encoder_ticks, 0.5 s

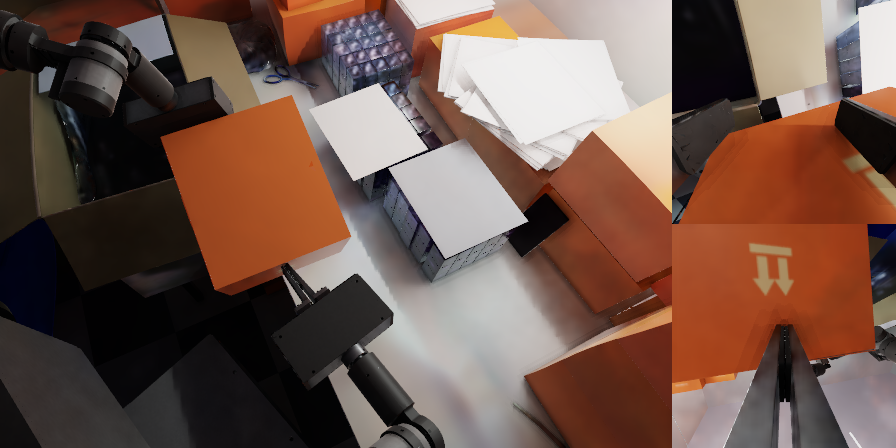R joints 134 -85 52 98 77 -54 -31, 386 0 318, 13 98 -14, -99 13 0, 0. L joints -52 64 44 -101 -119 62 -111, 463 315 291, 28 3 -96, 80 -56 21, 85. Camera 266 -227 958, 33 33 -89, 71 -70 0
3569,1084,2645,3162,2922,1432,1693,0,1461,2775,2551,894,695,2758,782,85

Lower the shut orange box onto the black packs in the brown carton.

3566,1048,2614,3175,2864,1459,1735,0,1420,2734,2558,862,699,2783,841,86
